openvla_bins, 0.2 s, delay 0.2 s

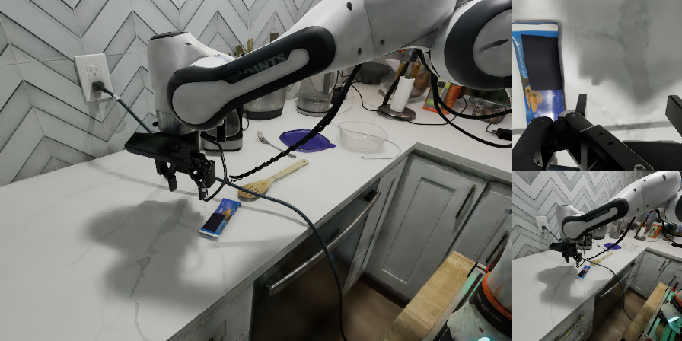R -163 54 680, -5 85 53, -93 -23 29, 73. Camera 464, 5 -85 -53

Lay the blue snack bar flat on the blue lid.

152 134 122 128 128 128 218
